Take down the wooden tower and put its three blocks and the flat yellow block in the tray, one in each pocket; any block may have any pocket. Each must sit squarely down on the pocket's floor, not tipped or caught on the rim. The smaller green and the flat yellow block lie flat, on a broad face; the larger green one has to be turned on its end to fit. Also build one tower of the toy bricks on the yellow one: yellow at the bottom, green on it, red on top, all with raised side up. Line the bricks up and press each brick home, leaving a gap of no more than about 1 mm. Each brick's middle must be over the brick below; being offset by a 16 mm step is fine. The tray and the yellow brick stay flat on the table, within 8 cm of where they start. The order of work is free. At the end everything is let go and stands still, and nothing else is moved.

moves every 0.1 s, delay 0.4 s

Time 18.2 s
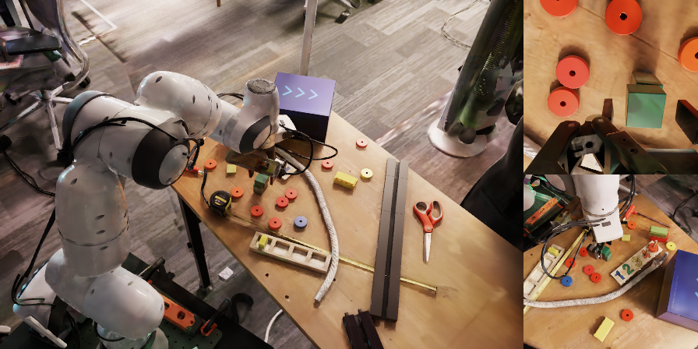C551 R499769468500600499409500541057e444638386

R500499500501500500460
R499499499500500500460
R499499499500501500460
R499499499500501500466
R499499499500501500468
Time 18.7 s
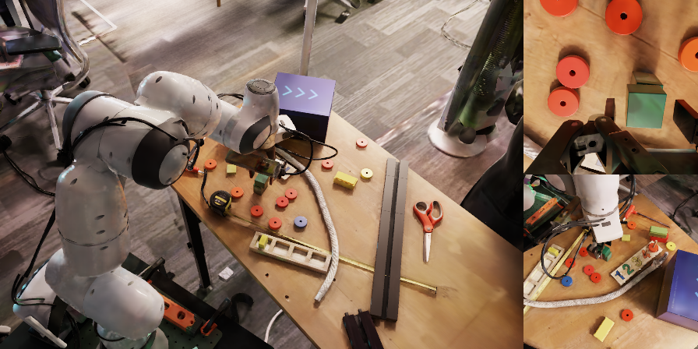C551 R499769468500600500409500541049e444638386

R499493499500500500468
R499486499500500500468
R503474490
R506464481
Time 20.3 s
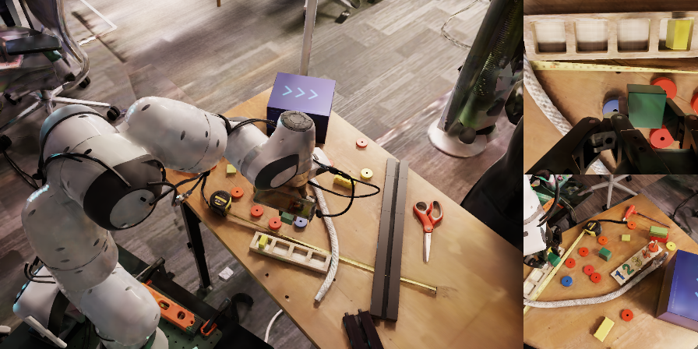C551 R517760428499600500408499538032e438631366

R507522498
R507512501
R507505502
R507502503
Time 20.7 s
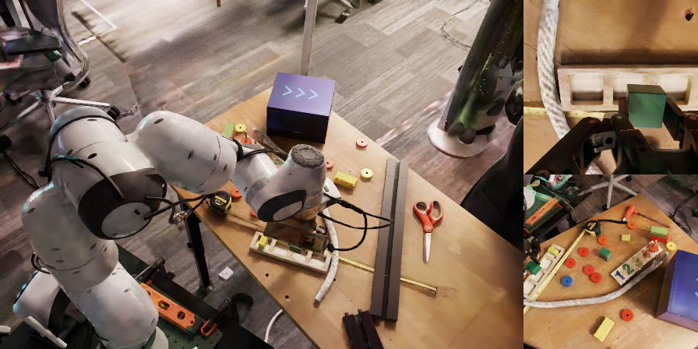C551 R521768413499600500407499536032e440631364

R506501503
R506501503
R506501502
R506501502
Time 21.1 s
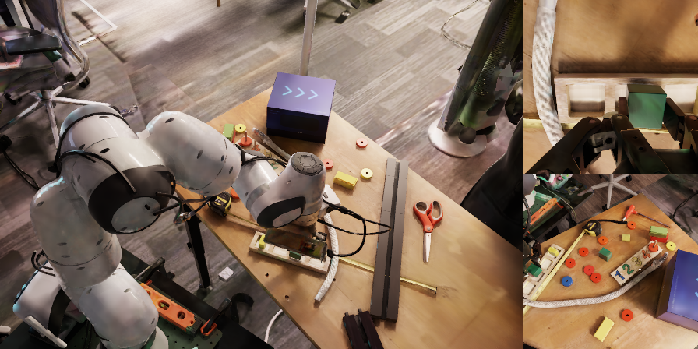C551 R521772412499600499407500536032e443632367

R505501502
R503501501
hold
hold
hold
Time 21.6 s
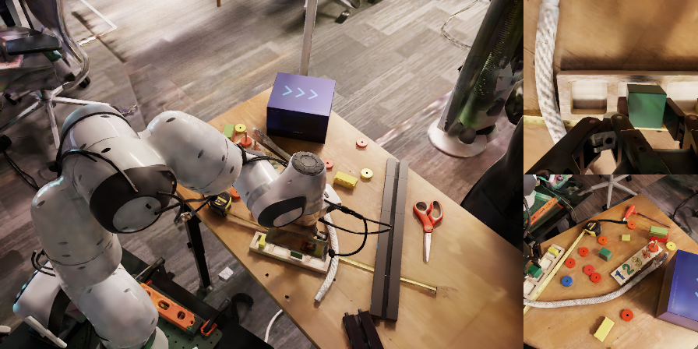C551 R522772412500600499407500536032e443632367

hold
hold
hold
hold
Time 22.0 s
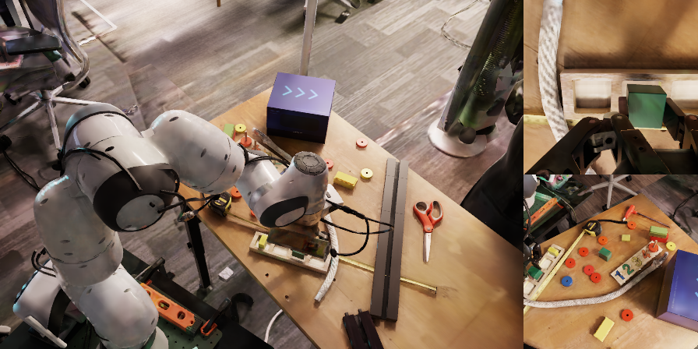C551 R523772412500600499407500536032e444632368

R500502500
R500504500500499500490
R500507500
R501509499
R501510500
R501509500
R501507500
R501504500
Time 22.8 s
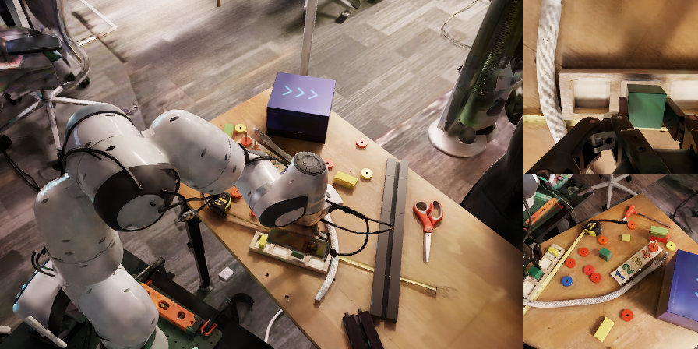C551 R523773412499600499406500535032e444633368

R501503501
R501502501
hold
hold
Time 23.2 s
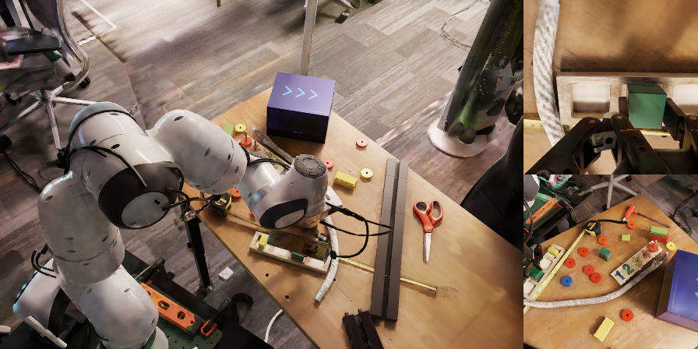C551 R523775412499600499406500535032e445633369

hold
hold
hold
hold
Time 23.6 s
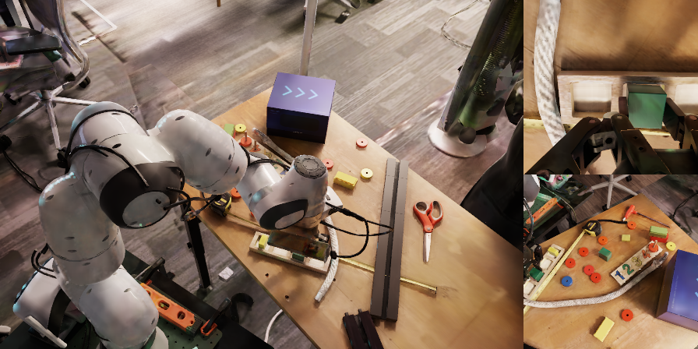C551 R523775412500600499406500535032e446633370

R499501500
R499503500
R499504500
R499505500
R499504500
R499503500
R499502500501500500514
R499501500501500500514
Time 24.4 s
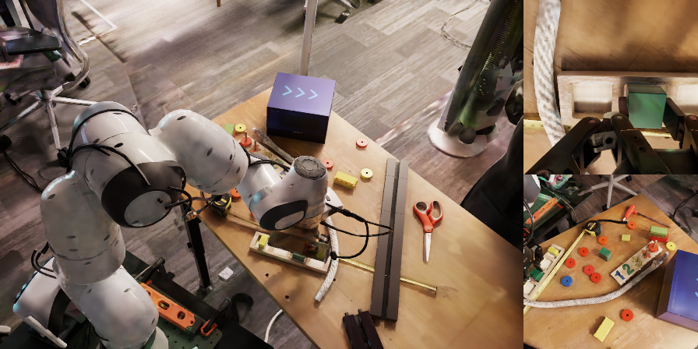C551 R524776412500600499406500535032e446633370

R499500500500500500514
R499500499500500500507
hold
hold
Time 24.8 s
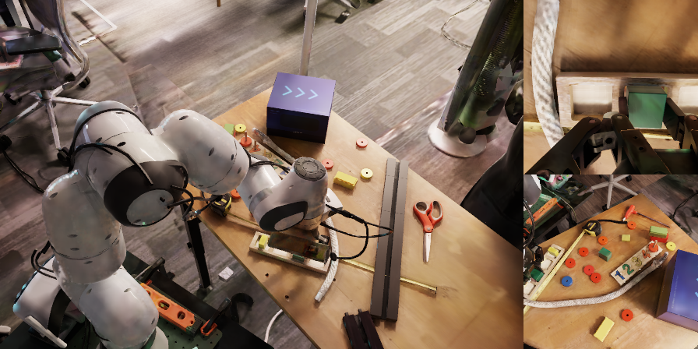C551 R524777413500600499406500535035e447634371

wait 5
R500492500
R499484500
R496467509
R491451516500501500500
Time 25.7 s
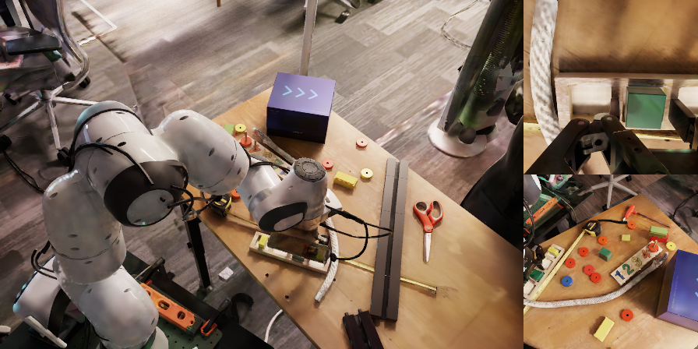C551 R523777412500600499406500535046e447634371

R482450533499504501500
R474455548499506501500
R466471564498507501500
R462485574498508501500
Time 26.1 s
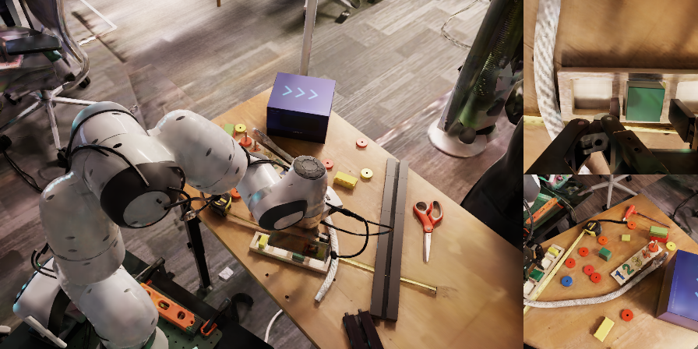C551 R523774414500600500406500534046e445633369

R461495579497509501500
R463500581497509501500
R468504578496509502500
R471506575496509502500
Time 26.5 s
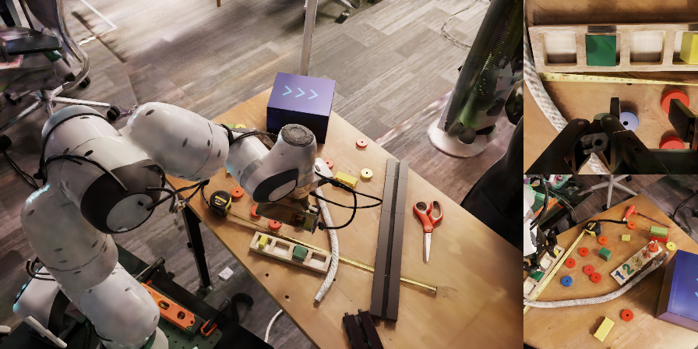C551 R516762429501600502408500539046e438631366

R479511562496508502500
R485515551496507501500
R493515532496505501500
R499514518496504501500
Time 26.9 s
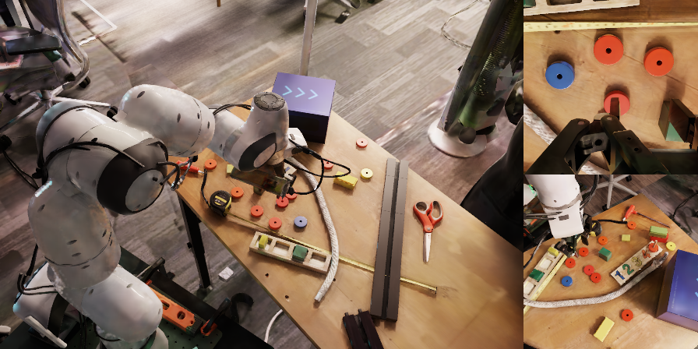C551 R503760453501600503411500545046e438632373

R503509509497503500500
R504504505497502500500
R504501504497502500500
R503500503
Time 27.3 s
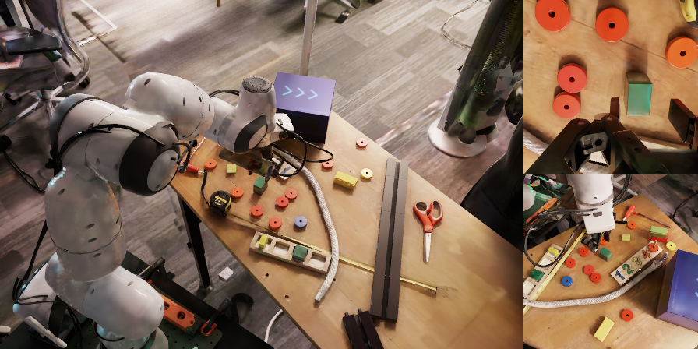C551 R497764467500600503413499550046e441635381

R503501503
R502501502
R502501501
hold
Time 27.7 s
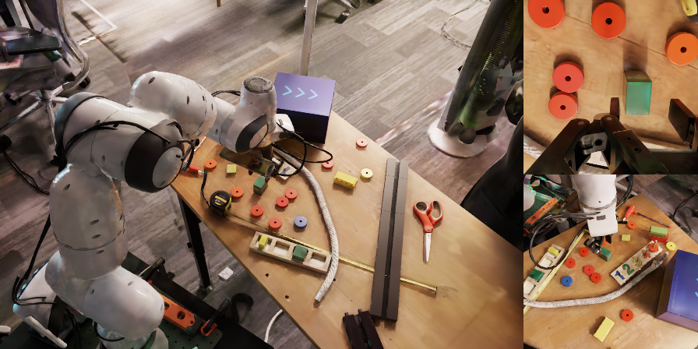C551 R497765468500600502414499551046e442636383

hold
hold
hold
hold
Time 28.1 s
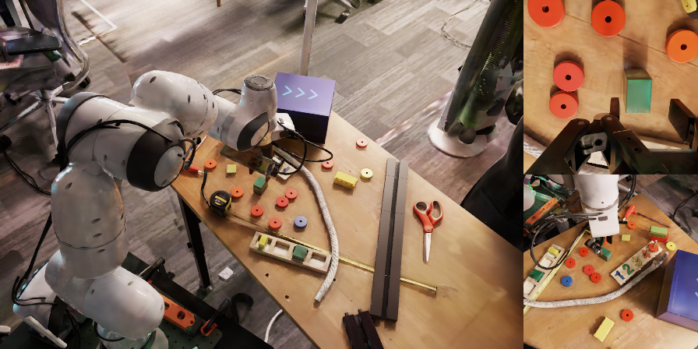C551 R498765469500600500414500552046e442637384

hold
hold
R499505500
R499510500501499500500
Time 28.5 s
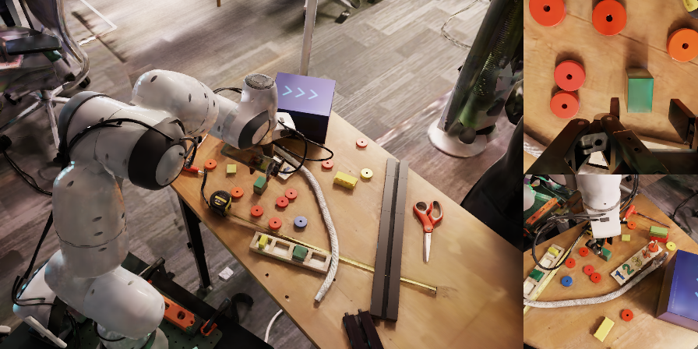C551 R498766469500600499415500552046e442637385

R499522500
R500533501501498500500
R500534502
R500531502
R500520502502498499500
R500510502503498499500
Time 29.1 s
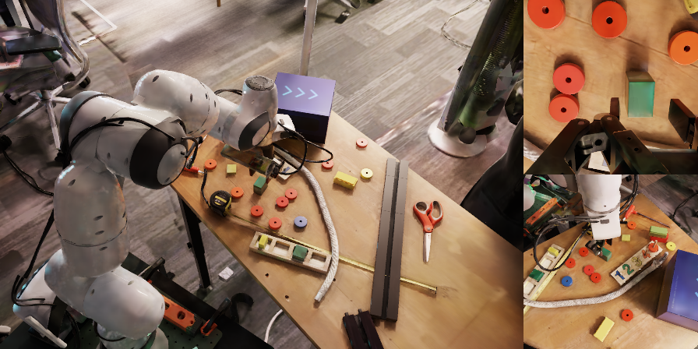C551 R498768469499600498415500552046e443638386

R500503502503498499500
R500500502503498499500
R500500501503498499500
R500500501503498499500
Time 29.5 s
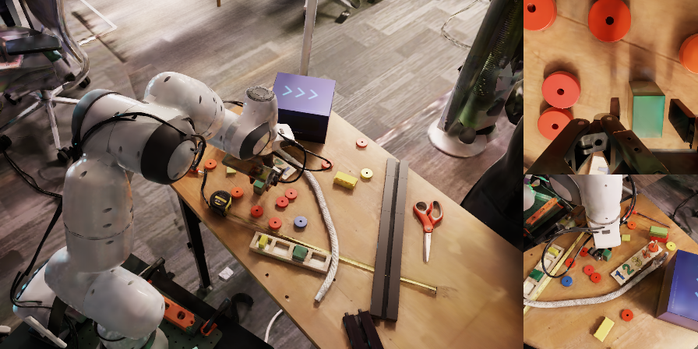C551 R498776469499600497414500552046e446640390

hold
R498500498
R498500498
R498498499
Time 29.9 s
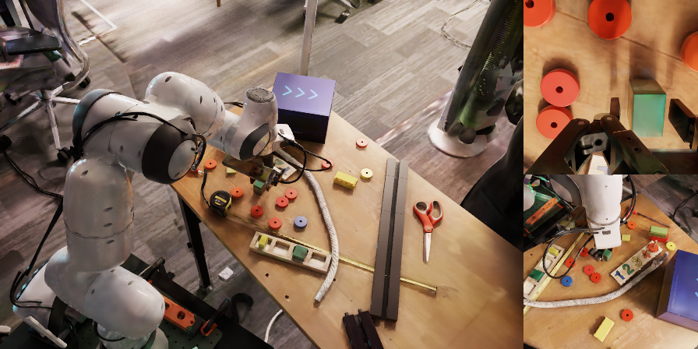C551 R498777469500600498414501551046e446641391

R499497499
R499497500
R499497500
hold
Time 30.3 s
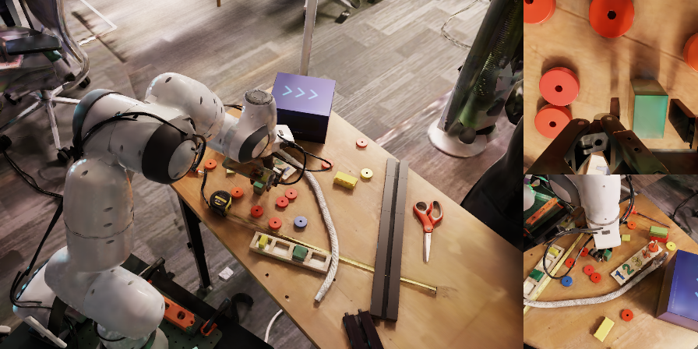C551 R498778469501600500413501550046e446641391

R499500499500500501460
R499500499499500501460
R499501500499500501460
R499501500499500500468
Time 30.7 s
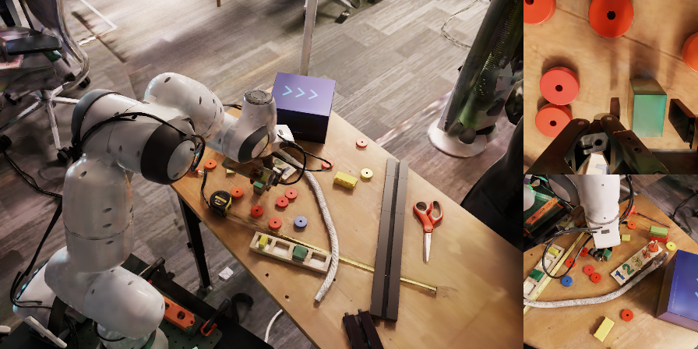C551 R498777469501600500413500550046e446640390

R499501500499500500473
R499501500499500500473
R499501500499500500473
hold
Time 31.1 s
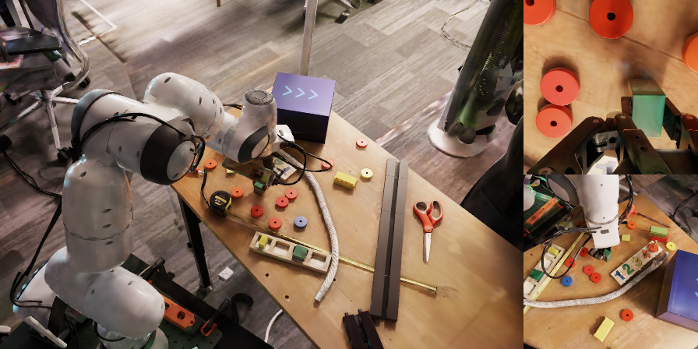C551 R498777469500600501413500550027e446640390

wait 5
R501500500
hold
R501498500500499500490
R501497500500498500490
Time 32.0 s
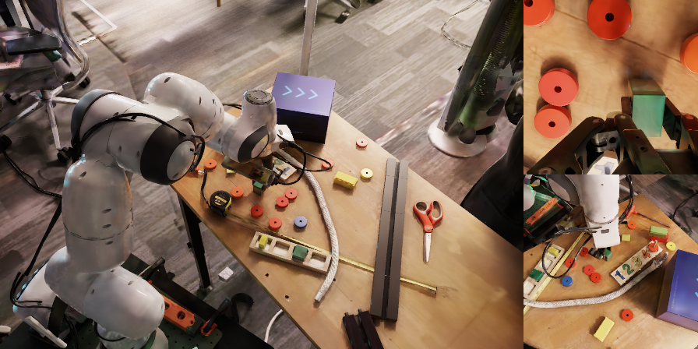C551 R498777469500600500413500550027e445640390

R502492501500490500490
R502488501500481500490
R503488501501466500490
R504488501501456500490
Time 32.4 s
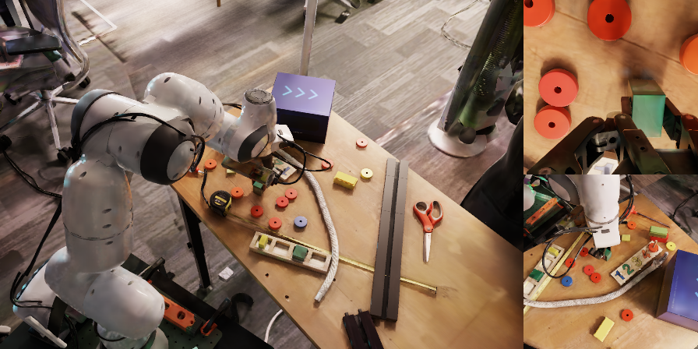C551 R497777469500600500413500550027e445640390

R505490500502446500490
R506492500502441500490
R506494500502438500490
R505495500502437500490
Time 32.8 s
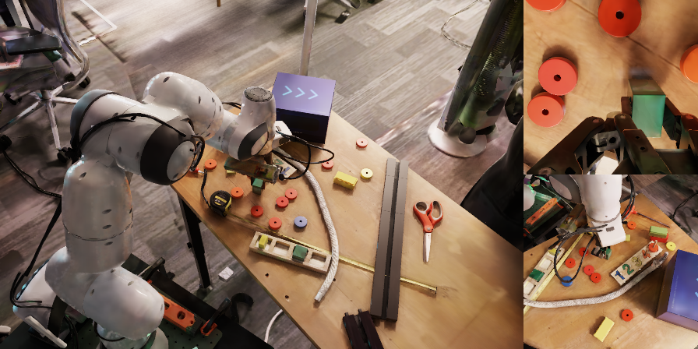C551 R497776469499600498405500531027e446640389

R505498501502443499490
R505501502502449499490
R504502502502462499490
R504504502501472500490
